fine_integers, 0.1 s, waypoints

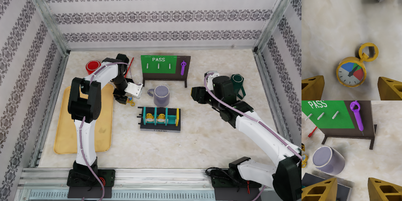R 326 -156 191, 74 37 -56, 23 -92 -30, 34. L 394 169 41, -2 -19 -98, -94 34 -5, 61. Camera -185 17 963, 51 3 -86, 1 -100 -3
32596,-15614,19137,-24833,-1089,-11965,3403,39425,16896,4086,17236,-24653,2281,6068

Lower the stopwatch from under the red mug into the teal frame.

32553,-15599,19089,-24831,-982,-12115,3324,39588,16825,2777,16623,-24951,2097,6152
